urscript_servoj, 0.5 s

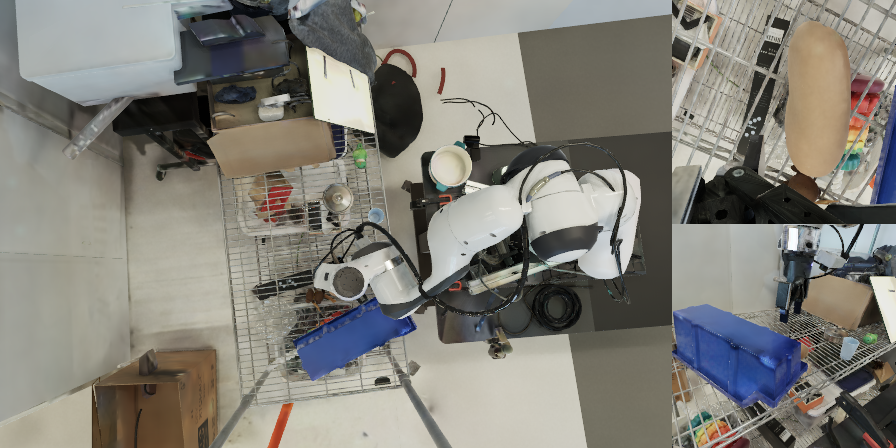R joints -15 32 26 -113 -20 139 -8, 593 111 132, -4 1 -100, -52 85 3, 88. Camera 633 78 1524, 0 -9 -100, -100 4 0
servoj([-0.2638, 0.5650, 0.4592, -1.9672, -0.3535, 2.4246, -0.1412])
rq_move(1)

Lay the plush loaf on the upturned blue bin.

servoj([-0.2158, 0.6070, 0.4175, -1.9491, -0.3952, 2.4813, -0.0739])
rq_move(0)
